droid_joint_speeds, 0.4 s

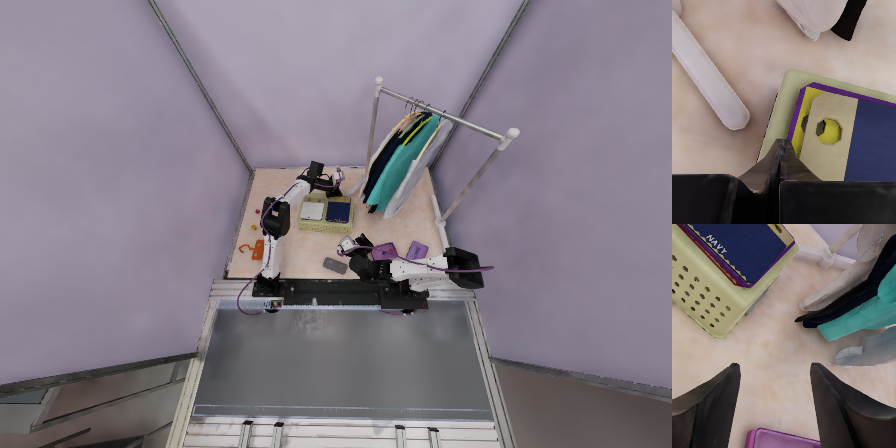R joints 82 66 26 15 66 -15, 190 -83 160, 95 24 -19, 31 -74 60, 51. L joints -22 131 109 -26 49 39, 475 -9 109, 12 -86 -49, -99 -15 3, 0. Camera -164 -15 962, 47 3 -88, 1 -100 -3

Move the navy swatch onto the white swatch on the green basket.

[-0.06, 1.00, 0.26, 1.03, 0.11, -0.69, 0.45, 0.00, 0.00, -0.01, 0.01, 0.00, 0.00, 1.00]
